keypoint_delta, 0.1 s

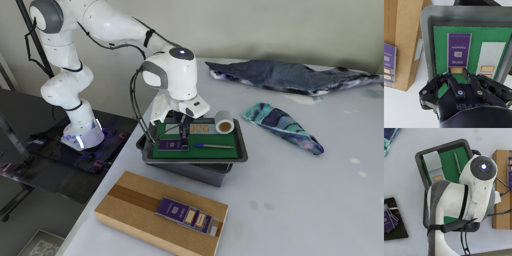R -23 576 611, 0 100 0, 0 0 100, 39. Camera 714, 0 64 77, 100 0 0

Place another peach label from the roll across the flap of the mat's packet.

R500500500500500486500500514
